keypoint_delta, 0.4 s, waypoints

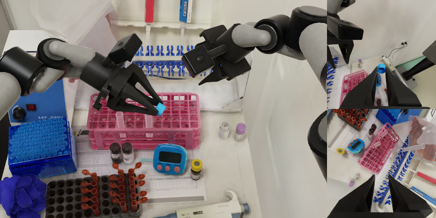R 72 601 581, -52 84 15, -51 -44 74, 33. L -17 566 468, 85 39 -36, -38 -3 -93, 19. Camera 786, 0 78 63, 100 0 0

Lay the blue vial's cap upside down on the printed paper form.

R521533503567517469583547498 L546489456431603548416604529
